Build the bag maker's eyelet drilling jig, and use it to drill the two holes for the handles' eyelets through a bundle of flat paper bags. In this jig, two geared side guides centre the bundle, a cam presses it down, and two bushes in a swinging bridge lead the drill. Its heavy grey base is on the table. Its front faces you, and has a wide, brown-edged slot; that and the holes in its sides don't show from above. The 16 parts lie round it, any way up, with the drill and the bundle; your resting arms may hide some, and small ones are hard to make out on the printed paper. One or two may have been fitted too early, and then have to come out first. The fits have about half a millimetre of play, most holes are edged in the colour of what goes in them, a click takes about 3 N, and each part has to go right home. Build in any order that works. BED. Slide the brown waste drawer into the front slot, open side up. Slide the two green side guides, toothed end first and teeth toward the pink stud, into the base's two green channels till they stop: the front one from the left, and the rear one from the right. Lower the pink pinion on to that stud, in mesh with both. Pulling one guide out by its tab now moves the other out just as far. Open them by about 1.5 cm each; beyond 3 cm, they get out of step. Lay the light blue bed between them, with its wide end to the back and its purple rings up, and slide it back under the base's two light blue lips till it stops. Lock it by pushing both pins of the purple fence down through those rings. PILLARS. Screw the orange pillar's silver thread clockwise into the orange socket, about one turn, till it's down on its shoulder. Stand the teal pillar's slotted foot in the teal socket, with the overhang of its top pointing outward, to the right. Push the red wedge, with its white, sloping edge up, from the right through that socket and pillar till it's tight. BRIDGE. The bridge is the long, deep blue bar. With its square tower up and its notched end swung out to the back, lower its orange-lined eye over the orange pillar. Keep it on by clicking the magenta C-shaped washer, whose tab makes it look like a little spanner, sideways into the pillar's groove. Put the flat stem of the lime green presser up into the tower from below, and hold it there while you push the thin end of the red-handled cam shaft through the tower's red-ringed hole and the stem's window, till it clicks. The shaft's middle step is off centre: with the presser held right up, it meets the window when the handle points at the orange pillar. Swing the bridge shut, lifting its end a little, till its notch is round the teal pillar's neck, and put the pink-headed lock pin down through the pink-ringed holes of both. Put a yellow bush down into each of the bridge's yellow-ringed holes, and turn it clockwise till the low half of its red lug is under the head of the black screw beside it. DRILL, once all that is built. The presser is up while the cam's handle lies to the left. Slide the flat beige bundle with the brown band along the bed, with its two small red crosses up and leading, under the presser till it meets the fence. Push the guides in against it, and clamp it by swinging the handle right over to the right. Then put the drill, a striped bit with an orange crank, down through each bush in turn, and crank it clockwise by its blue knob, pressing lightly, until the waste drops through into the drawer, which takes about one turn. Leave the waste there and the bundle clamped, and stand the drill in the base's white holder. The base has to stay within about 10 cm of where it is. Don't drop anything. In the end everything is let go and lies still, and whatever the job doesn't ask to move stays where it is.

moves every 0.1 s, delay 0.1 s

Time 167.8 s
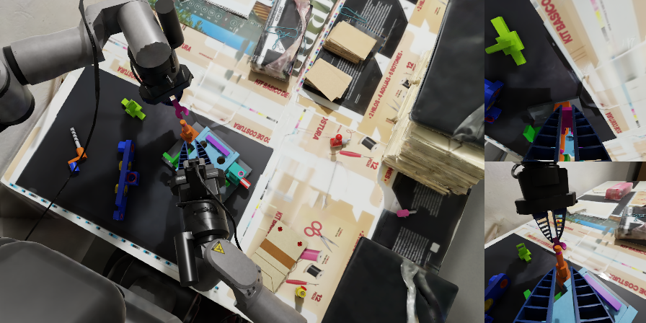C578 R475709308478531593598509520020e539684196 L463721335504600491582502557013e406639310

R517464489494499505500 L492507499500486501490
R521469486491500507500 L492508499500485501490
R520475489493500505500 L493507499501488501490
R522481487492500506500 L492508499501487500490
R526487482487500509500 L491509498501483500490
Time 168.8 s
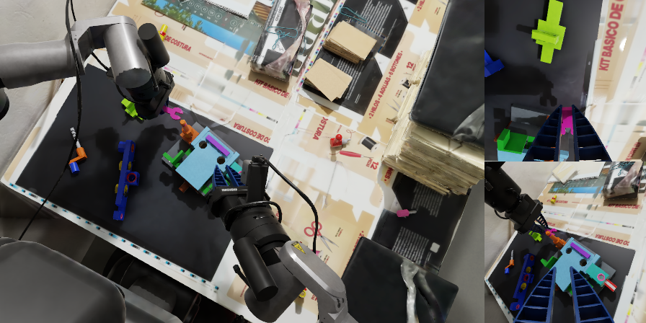C578 R495694288464560572589546507020e560635186 L455729334506600497537501593013e394641311

R534498482485504506500 L491512498501481499490
R534499481484505506500 L490522497500483500490
R535500480483505507500 L491530498500486500490
R533501481484505506500 L494523498500493501490
R529502486487505503500 L497511498
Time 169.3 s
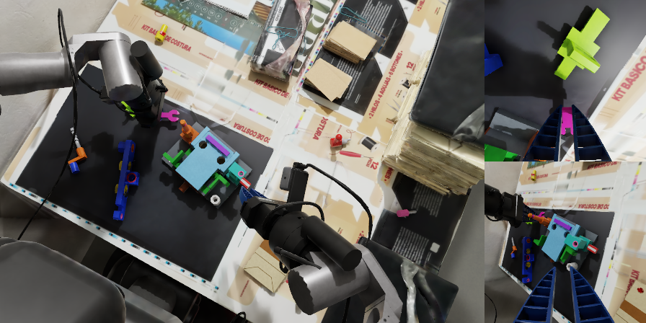C578 R508695276458573554581557487020e557620180 L451738333507600500509500600013e390645311

R521504488490504502500 L500504500
R517505492492503502500 L500504500
R514506493494502501500 L500504499
R511506495495502501500 L500503500
R508505495496502501500 L499502500
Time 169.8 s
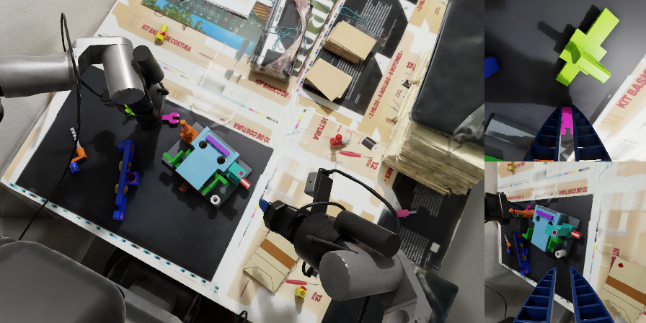C578 R517697270457579543578557473020e557619179 L451740333507600500508500600013e390647310

R507505496497501500500 L500502500
R507505496497501500500 L500502499
R507505496496501501500 L499502499
R507505496496501501500 L499502500
R506504497 L499502500
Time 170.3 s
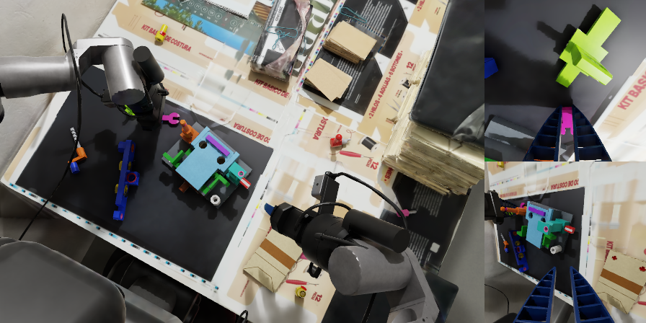C578 R519699268456581539576557468020e557620179 L451741332507600499508500600013e390647310

R504503499
R503502500
R502502500
R502502500
R502501500
hold
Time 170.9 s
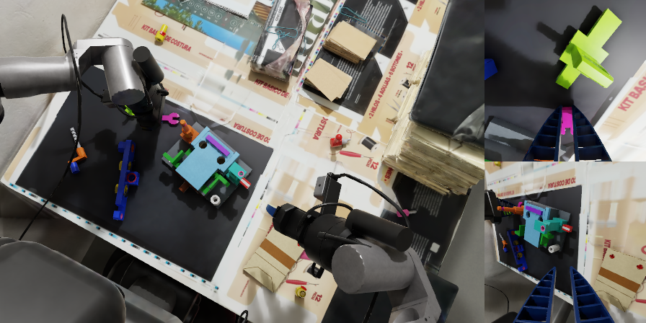C578 R520700267456581538576556468020e557620180 L451741333507600499508500600013e390647310

hold
L500500500500500500517
L500500500500500500517
L500500500500500500514
hold
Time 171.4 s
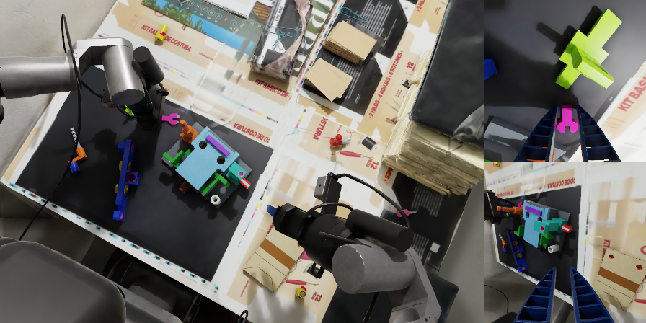C578 R520700267456581538576556468020e557620180 L451742333507600499508500600027e390647310

hold
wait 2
L500492500
L499484500
L501469500
L503459499
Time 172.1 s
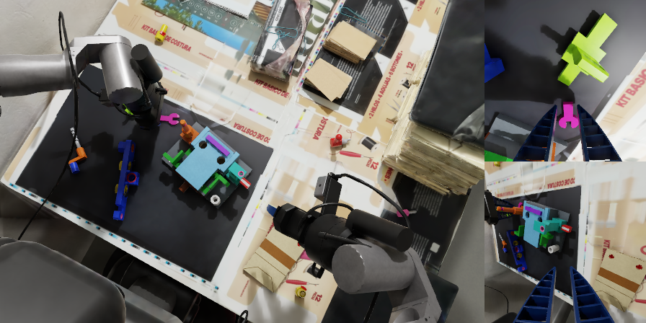C578 R520700267456581538576556467020e557620180 L451738332506600499508500600028e390645311

L512454495
L518454491500500500500
L525465486499500501500
L529475484
L526483484499501501500
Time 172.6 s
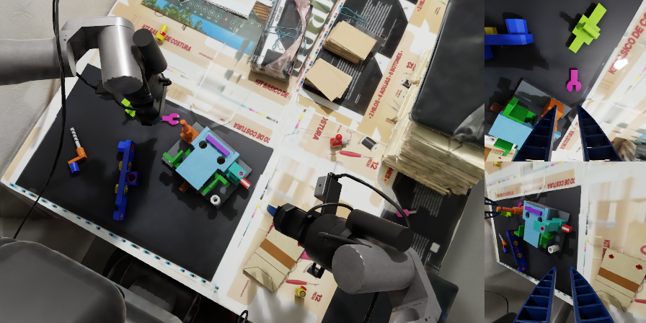C578 R520700267456581538576556467020e557620180 L458719327505600498507501600028e393636311

L526483485
L526484484499500501500e524500498
L524485484e523501497
L515491491
L507504497
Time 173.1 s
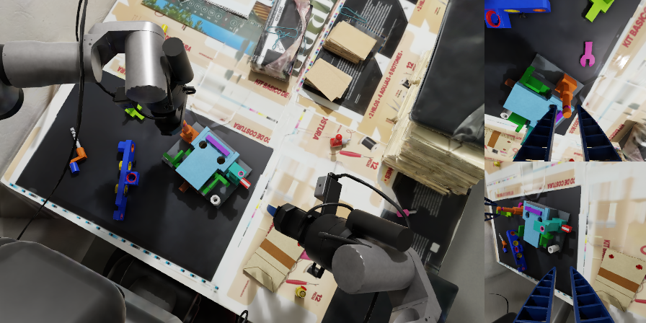C578 R520700267456581538576556467020e557620180 L469712320503600497508503600028e403635310

L503513499
L501515498
L500512499
L501510499
L501509499
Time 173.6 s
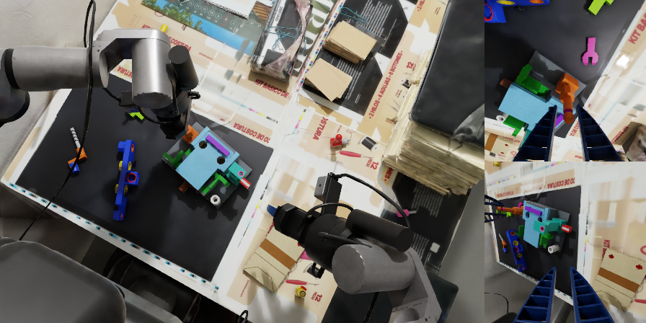C578 R520700267456581538576556467020e557620180 L471716319503600497508503600028e404637310

L501508499
L500508500
L500508499
L500506499
L501502499499479502500
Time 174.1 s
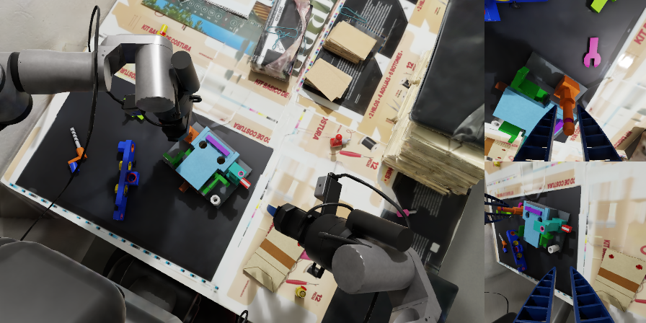C578 R520700267456581538576556467020e557620180 L471720319503600497508503600028e405639310

L501500500498457502500
L501499500498450502500
L500500500499450502500
L500499501499451502500e498505500
L500499501499451501500e498507500
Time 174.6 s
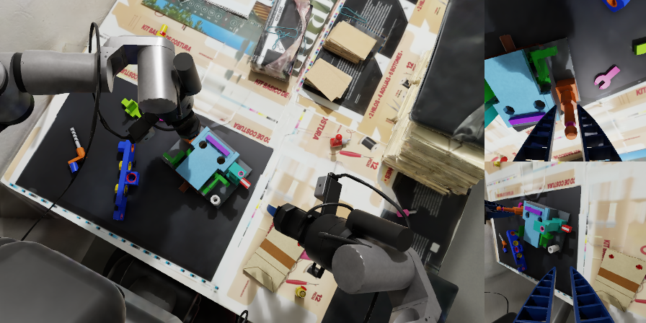C578 R520700267456581538576556467020e557620180 L471721319502600496434504575028e406639310

L501500499499472500500
L501500499499494500500
hold
hold
hold
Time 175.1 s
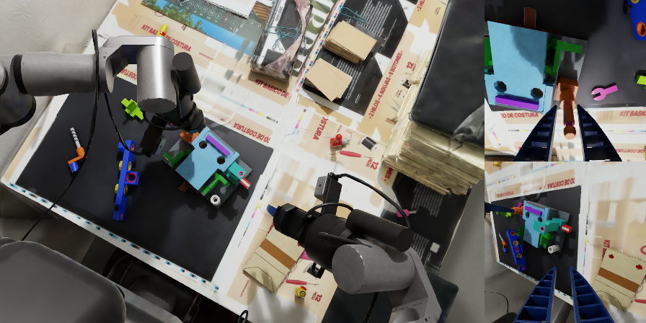C578 R520700267456581538576556467020e557620180 L471721319503600496413504549028e405641310

hold
L499500499498500498500
L498501500497500495500
L498501502498499496495
L499501501499500499495
L500500500500500500492
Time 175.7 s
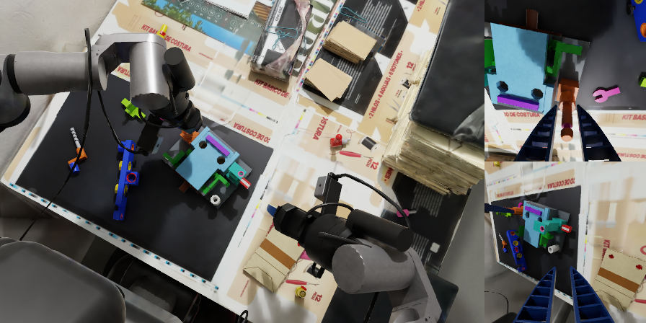C578 R520700267456581538576556467020e557620180 L471721319507600493413509549026e402642310

L500500500500500500492
L500500500500500500492
L500500501500500500492
L500500501500500500493
L500500500500500500494
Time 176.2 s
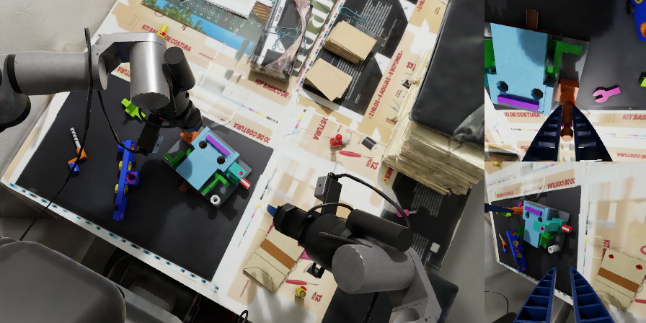C578 R520700267456581538576556467020e557620180 L471721319507600493413509549014e402642310

L500500500500500500495
L500500500500500500495
L501500499502500502506
L502499498504500504500
L502499498505501505500
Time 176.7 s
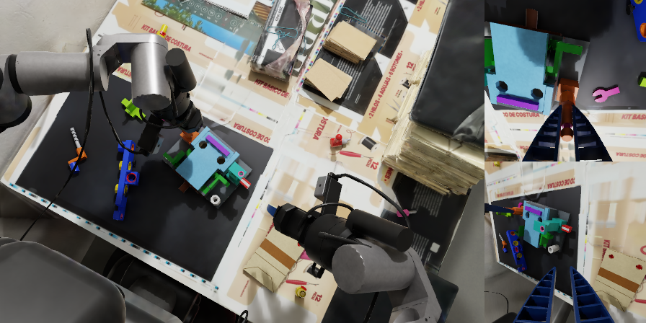C578 R520700267456581538576556467020e557620180 L471721319505600495413507549014e403642310

L502500498505500505500
L501500499503524503500
L501500499501548501500
L500500500500538500500
L500501500500523500500
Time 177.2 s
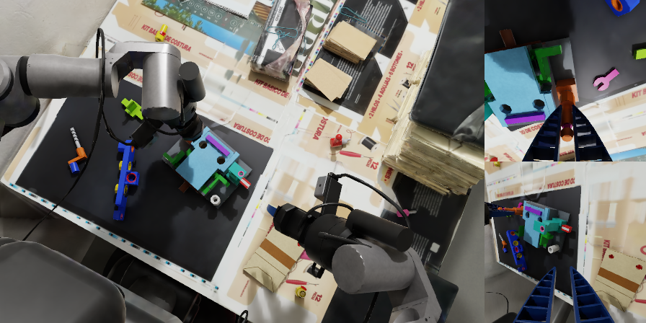C578 R520700267456581538576556467020e557620180 L471721318500600500440500580014e407641309

L500501500500534500500
L500501500500549500500
L500501500500554500500
L500500500500554500500e501508499
L500501500500539500500e500508499
